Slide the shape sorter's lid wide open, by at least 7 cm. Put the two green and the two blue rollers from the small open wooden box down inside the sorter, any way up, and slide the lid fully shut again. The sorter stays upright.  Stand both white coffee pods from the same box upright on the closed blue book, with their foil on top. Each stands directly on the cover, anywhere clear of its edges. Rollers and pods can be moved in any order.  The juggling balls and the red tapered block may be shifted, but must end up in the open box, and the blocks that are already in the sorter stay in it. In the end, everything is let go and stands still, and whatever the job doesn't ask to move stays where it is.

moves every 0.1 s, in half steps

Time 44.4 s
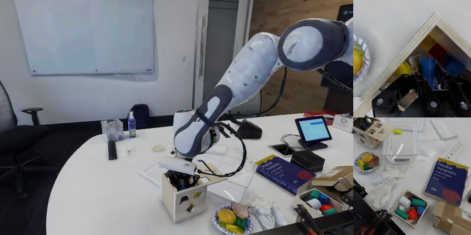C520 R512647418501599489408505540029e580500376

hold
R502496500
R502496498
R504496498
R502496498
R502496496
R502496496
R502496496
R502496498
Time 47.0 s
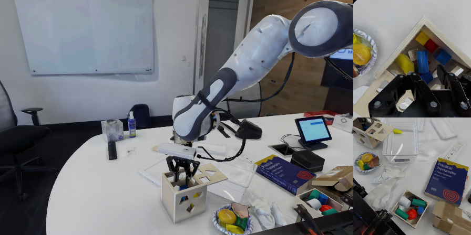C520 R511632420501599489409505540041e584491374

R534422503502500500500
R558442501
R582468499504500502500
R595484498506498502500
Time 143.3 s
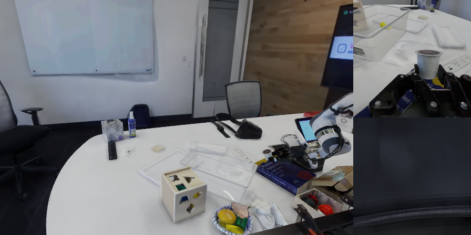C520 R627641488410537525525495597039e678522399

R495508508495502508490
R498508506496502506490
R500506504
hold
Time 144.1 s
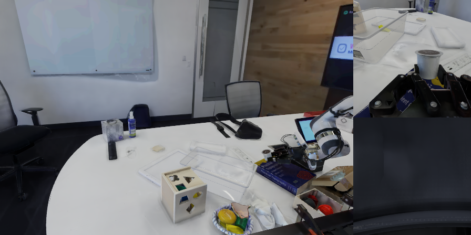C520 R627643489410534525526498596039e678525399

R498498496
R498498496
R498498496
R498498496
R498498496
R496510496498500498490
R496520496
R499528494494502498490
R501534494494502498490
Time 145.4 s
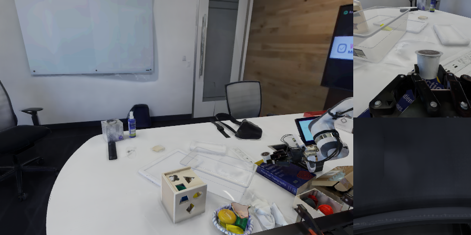C520 R626645487409535524526501597039e678527400

R505536508
R505532508
R505528508
R505524508
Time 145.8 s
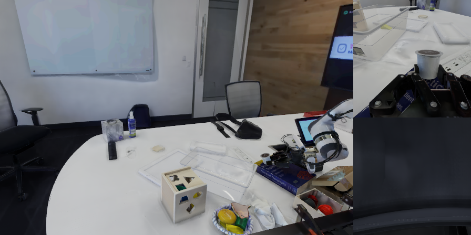C520 R626647487409535524526501596039e677528400

R505520508
R503518506
R501514506
R502508504
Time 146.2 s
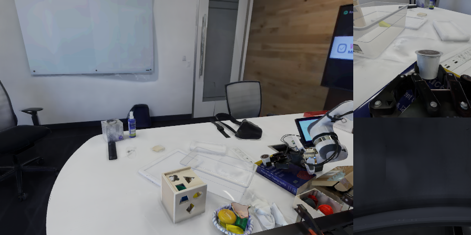C520 R626649488410536525527500596039e677530400

hold
hold
hold
hold
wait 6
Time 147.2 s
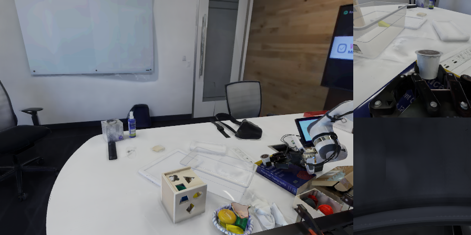C520 R626649488410536525527500596039e677530401

R500502496500500500540
R500502496500500500540
R500502498500500500540
R498496498500500502540
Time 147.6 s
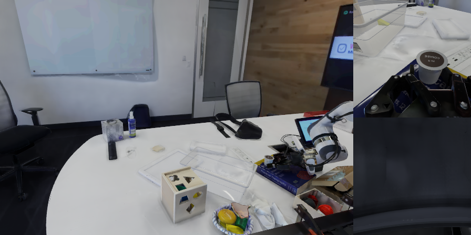C520 R627651488410537525527501596059e677531401

R496492500502500502532
R496492500502500502523
R496492500502500502515
R496492500502500502506
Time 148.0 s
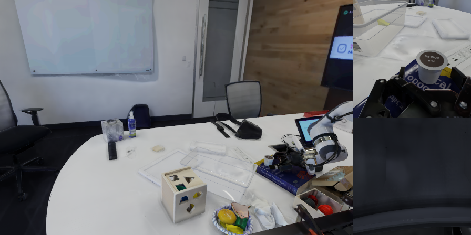C520 R627651488410537525527501596087e677531401

R496492500
R496492500
R498492500
R498492500
R500494500
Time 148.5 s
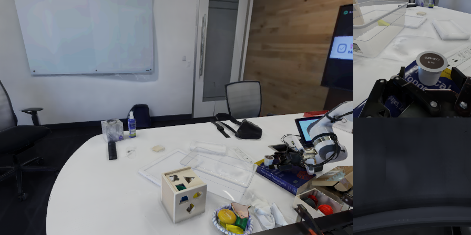C520 R626650488410536525527501596087e677531400

R500494498
R502496498
R523480492
R545466488
R553442484
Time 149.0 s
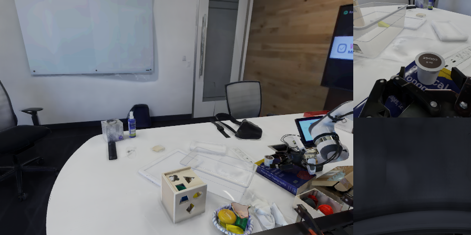C520 R629648488410535526528500596087e678529400

R556424481
R544410476
R530404474496496496500
R517410461493498491500
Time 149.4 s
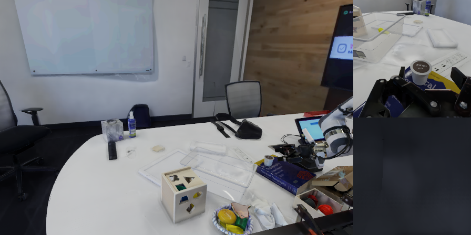C520 R636636488410533527528498596087e681520397

R510416451489500489500
R507436438477510482500
R508454434468520475500
R506472424462528469500
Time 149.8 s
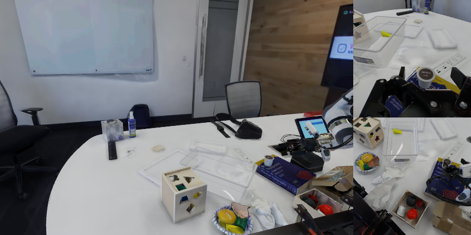C520 R636628483413540529533504594087e680506393

R503480416459530464500
R500484410459530462500
R498484407457530462500
R500484408459530462500
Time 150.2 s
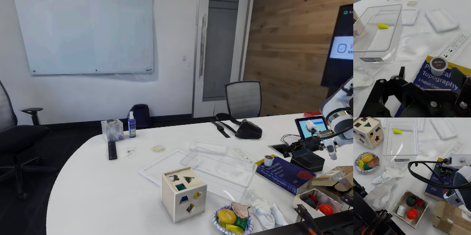C520 R636627472425558532548515587087e673490389

R504482410459530462500
R505480412459530462500
R507480414461530463500
R507478418463532463500
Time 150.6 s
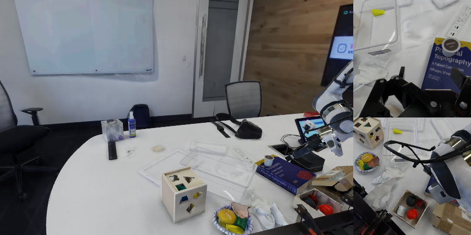C520 R635627460440575528562521575087e662478385

R507478420463532463500
R507480420465532465500
R509482422465532465500
R513486419467530467500
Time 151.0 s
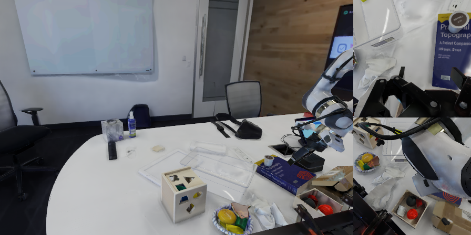C520 R635627448457588521576523560087e652471380

R515488417471528467500
R517494413472526470500
R520498411474524470500
R521500413474524472500
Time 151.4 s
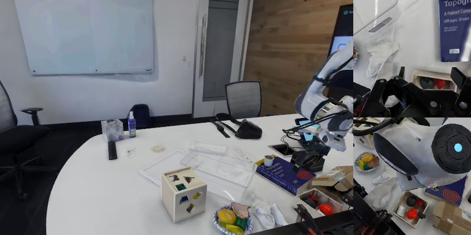C520 R637628434472595510586521546087e644467377

R523502416476524472500
R521502417478524472500
R521502419478522472500
R519502421478522472500
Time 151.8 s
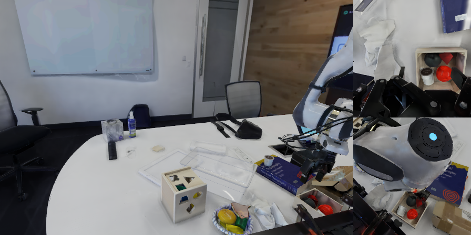C520 R641632419485599498593515533087e638466376

R516502425480522472500
R510496453488516479500
R507496460490514481500
R509496467491512483500
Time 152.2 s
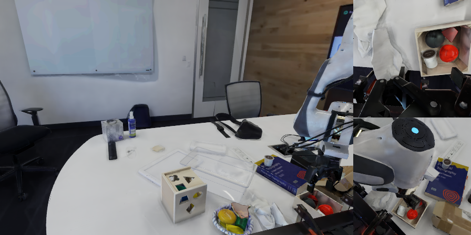C520 R643633408494599488597508523087e631466375

R511498467491512485500
R506498476493510487500
R503504486495508492500
R501510494497506492500
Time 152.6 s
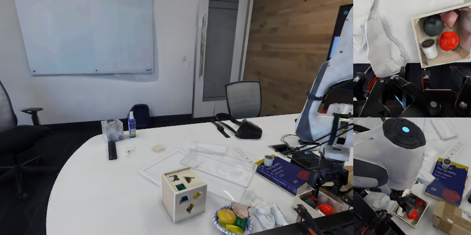C520 R644634402499599484598504518087e627466374

R502514498497504494500
R502516500497502494500
R504518502497502494500
R502518504499502492500
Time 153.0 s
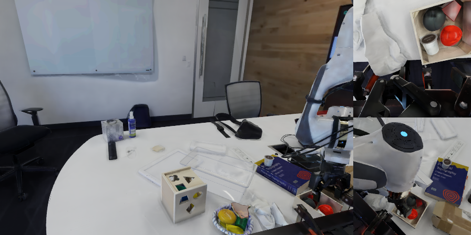C520 R645636399500598481599503516087e626467376

R499518506499502492500
R499514512501502494500
R498510518502500494500
R498506524e479510508
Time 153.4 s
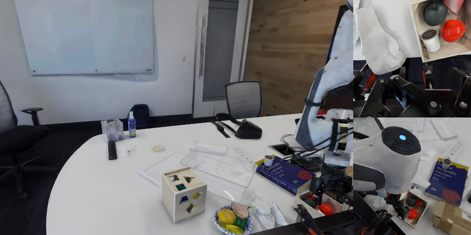C520 R645637396501598479599502515087e625468377

R498504528504500496500
R498504528504500496500
R500504528504498496500
R500504524
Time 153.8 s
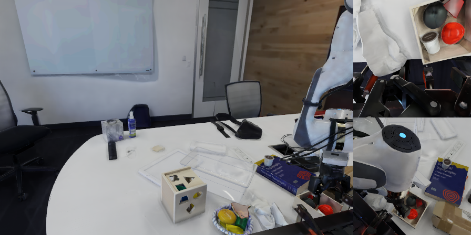C520 R644637398502598480599501515087e624469378

R503504516
R503502508
R504502502
hold
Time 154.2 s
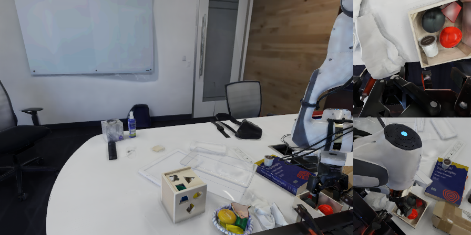C520 R645638400503598481599500515087e623470379

hold
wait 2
R496518500
R496540500498500500500
R494560499
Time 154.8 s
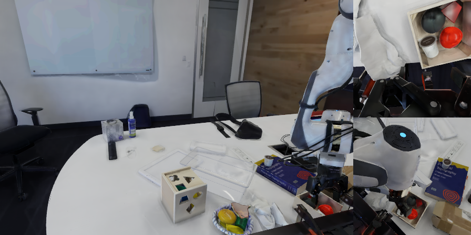C520 R644640400504598481599499514087e622472381

R496576500
R500584502
R502586502
R500578502
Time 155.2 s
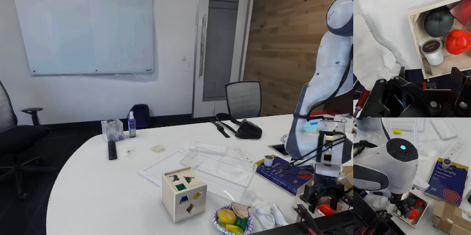C520 R645650399505598480599498514087e623480389

R498568504e524564554
R496558504e522556546
R494554505
R492540505
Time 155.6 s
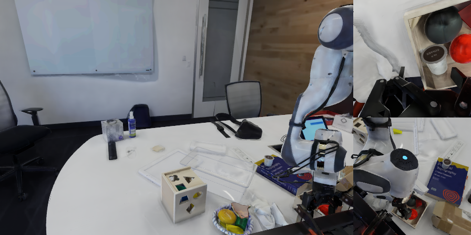C520 R645658399505598480599498514087e625488396

R494528505
R494516505
R493510507
R495508514
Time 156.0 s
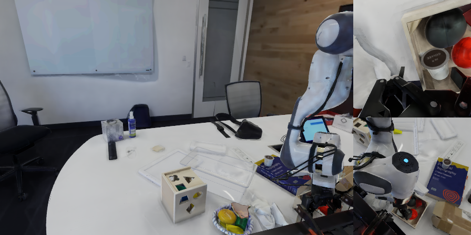C520 R645660400505598480599498515087e625491398

R496508518
R500510522
R504510522
R506512525498498506500
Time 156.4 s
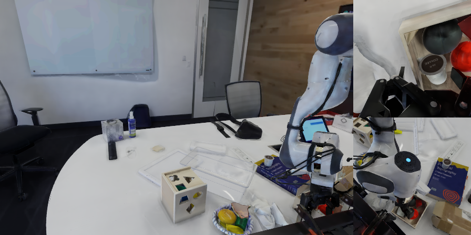C520 R646661403505598481599497514087e625492398

R506512525496498506500
R502510518496496506500
R499508512496496504500
R496506506496496504500
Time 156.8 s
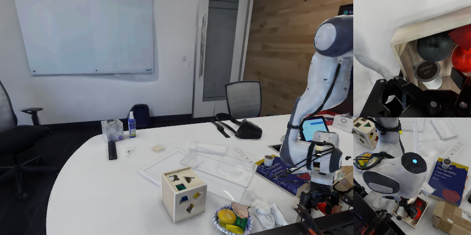C520 R647662406505598481599498513087e625492399

R496506504496496504500e506502502
R492490495496496504500e505486492
R489474489
R489448487
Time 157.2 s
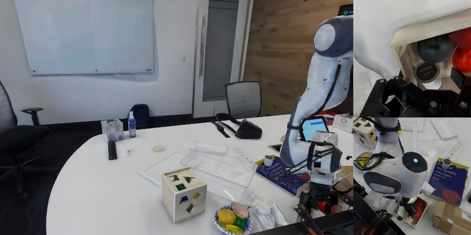C520 R648662406505598480599498515087e624492398

R489424487
R489406491498496506500
R489398491497494508500
R491408489495482516500
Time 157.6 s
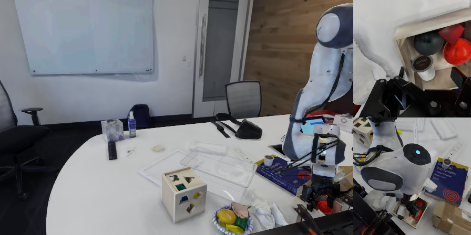C520 R649653408506598480598498518087e622485393

R495422486492470519500
R501436486492462523500
R507444487490458523500
R511448489490456525500e539452463
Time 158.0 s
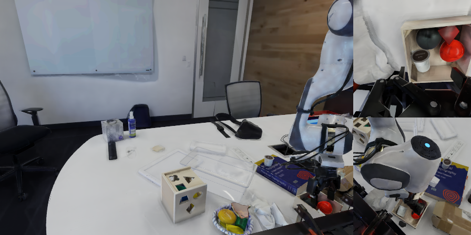C520 R650645408502598478594506534087e624478387

R513450491490454525500
R513450493492454525500
R512452497492454525500
R506460497494466522500
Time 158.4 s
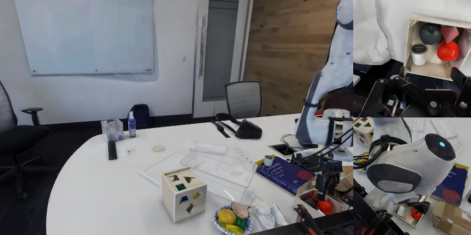C520 R653641409499597475583515554087e628474385

R501470494495480516500
R497478494497490512500
R495484492497494508500
R495486490497494508500
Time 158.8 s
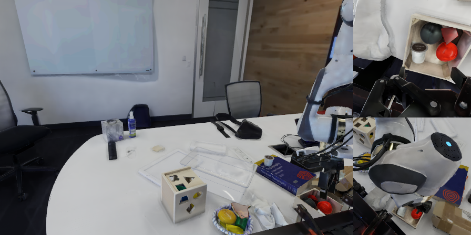C520 R653639409497597474580518558087e629473383

R495486490495496508500
R497486492498498506500
R496488496
R496492498
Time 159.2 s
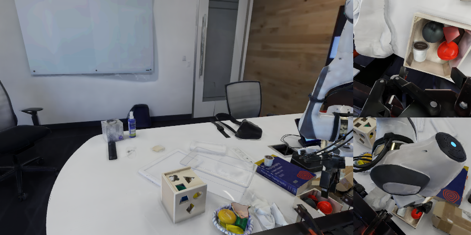C520 R653638409495596473579520558087e631471382

R494498496
R495500494
R497502494
R500504498
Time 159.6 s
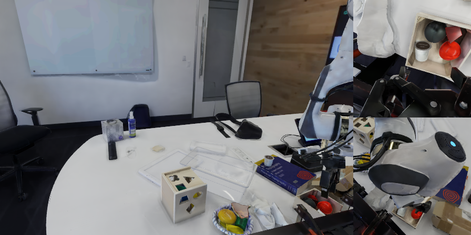C520 R652637408494596473578521559087e631471382

hold
R502502502
R502502502
R502502502
R502502502
R502502502
R502502502
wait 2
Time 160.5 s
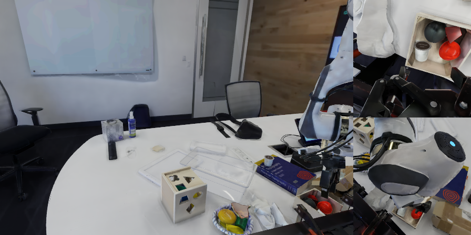C520 R652637408495596473578521559087e631471382

hold
hold
R500502500500500500462
R500502500500500500462
R500502500500500500465
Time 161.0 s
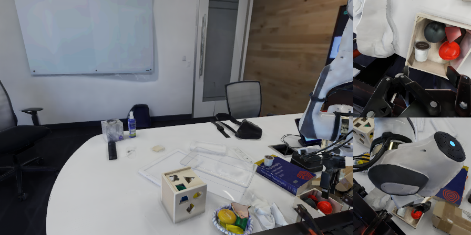C520 R652637408495596473578521559070e631471382

R500502500500500500474
R500502500500500500483
R500502500500500500492
hold
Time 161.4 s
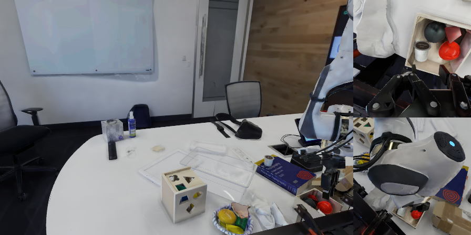C520 R652637408495596473578521559048e632471382

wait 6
R500524496502500504500
R499546492505502508500
R501566486509500513500
R505578482509500515500
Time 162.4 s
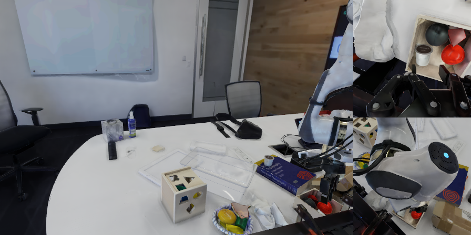C520 R651643406491597477579521558048e635474386

R505572484507498513500
R503564492503498508500
R498554502501496506500
R491548507
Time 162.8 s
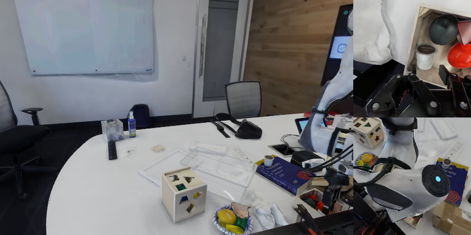C520 R652652403487597478578524558048e642481392

R491536511
R495534512
R499530510
R501530510
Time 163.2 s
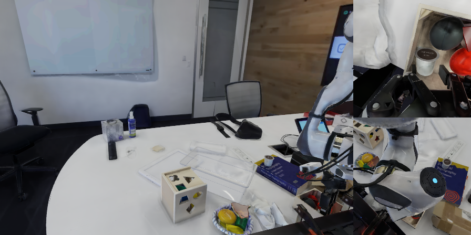C520 R651656403487597478578524558048e644485395

R503522508
R503522508
R503522510
R501524510
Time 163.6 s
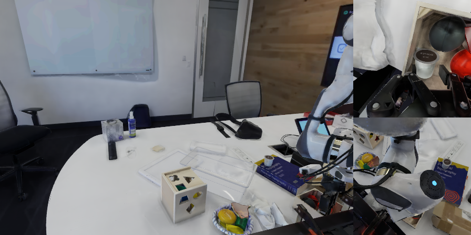C520 R651658403487597478578524558048e645487396

R501524510
R501520508
R501514508
R501510508
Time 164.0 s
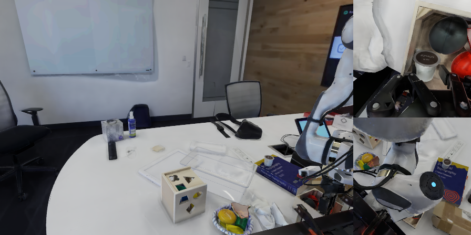C520 R651660403487597478578524558048e645489397

R501506510
R503506510
R503506508
R501506506
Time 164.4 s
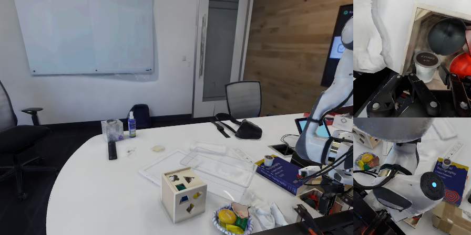C520 R651660404487597478577524559048e645489398

R502504504
hold
hold
hold
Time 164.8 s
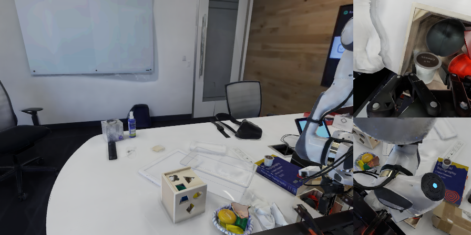C520 R651661404487597478577524560048e646490398

hold
hold
R498498498500500500460
R498498498500500500460
R498498498500500500460
